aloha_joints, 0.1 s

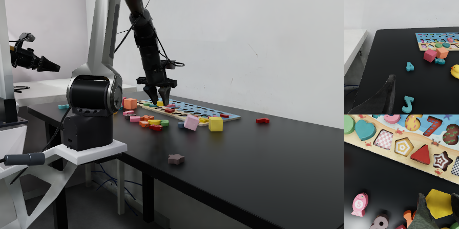R joints 34 111 -71 -15 34 30, 378 -80 60, 34 9 -94, 24 -97 0, 33. L joints -6 -1 2 -3 20 2, 175 275 163, 94 -12 -33, -14 -99 -2, 100. Camera -338 -869 261, 68 70 -23, 72 -70 0
[-0.109, -0.009, 0.035, -0.053, 0.353, 0.039, 1.00, 0.591, 1.941, -1.244, -0.262, 0.596, 0.523, 0.33]

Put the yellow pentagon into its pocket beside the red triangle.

[-0.109, -0.009, 0.035, -0.053, 0.353, 0.039, 1.00, 0.549, 1.981, -1.312, -0.092, 0.588, 0.147, 0.28]
